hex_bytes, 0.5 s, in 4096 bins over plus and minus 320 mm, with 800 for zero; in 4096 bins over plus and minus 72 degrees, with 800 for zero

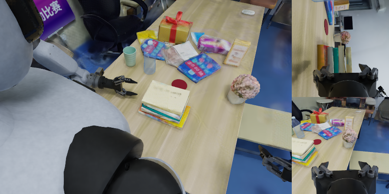R 369 453 162, 14 57 81, 99 -2 -15, 90. L -47 622 527, 98 4 -20, 3 -100 -1, 90. Camera 719, 0 79 61, 100 0 0

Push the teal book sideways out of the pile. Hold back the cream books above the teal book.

80A7C882E85880381C0007FD8007FE800800800000
